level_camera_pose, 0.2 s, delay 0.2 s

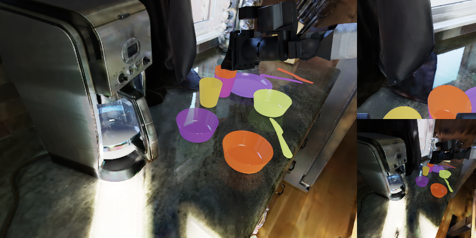R 154 260 614, -46 34 82, 88 6 47, 25. Camera 411, 1 60 80, 100 -2 0
R539565404454534582588506547025

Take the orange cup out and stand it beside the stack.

R556560407480542588598514516026
